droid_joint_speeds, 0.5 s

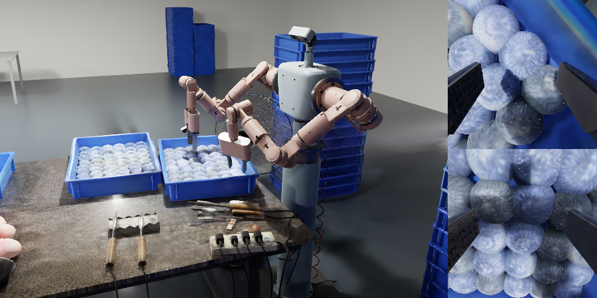R joints -53 65 90 -103 32 138 10, 428 -415 127, 1 1 -100, -1 -100 -1, 82. L joints -130 -112 156 -81 -49 98 56, 304 -71 109, -24 -33 -91, -67 74 -9, 68. Camera 986 1615 864, -32 -88 -34, -94 34 0

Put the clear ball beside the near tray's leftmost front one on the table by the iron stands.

[0.00, 0.00, 0.00, 0.00, 0.00, 0.00, 0.00, 0.00, 0.03, 0.00, 0.03, 0.03, 0.03, -0.04, 0.02, 0.18]
